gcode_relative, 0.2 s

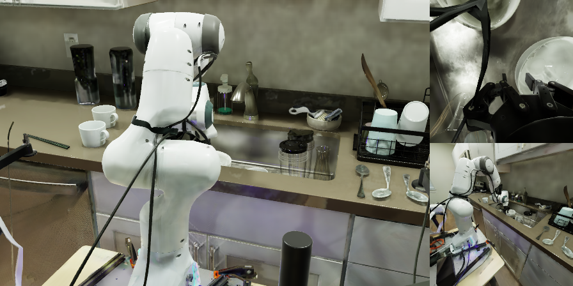R 589 119 -123, 14 -1 -99, 99 0 14, 45. Camera -741 -364 604, 87 28 -40, 31 -95 0

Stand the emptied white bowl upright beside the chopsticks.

G91 G1 X0.7 Y-0.2 Z-5.1 A0.0 B0.0 C0.0 S44.6
